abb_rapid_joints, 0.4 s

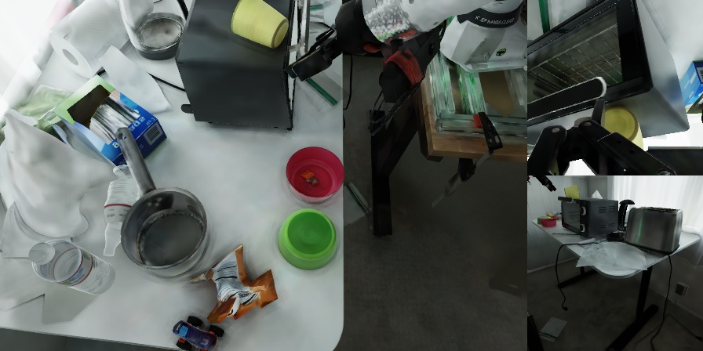R joints 17 -3 36 -133 -49 126 116, 339 -415 243, -30 -56 -77, 87 -50 3, 88. Camera 793 -419 663, -46 -8 -88, -13 99 -2
MoveAbsJ [17.3,-3.3,35.9,-132.8,-49.1,125.7,116.1], vmax, fine, tool0;
g_MoveTo 87.7;

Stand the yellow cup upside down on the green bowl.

MoveAbsJ [15.5,-11.1,34.7,-139.3,-59.2,127.0,116.8], vmax, fine, tool0;
g_MoveTo 88.3;
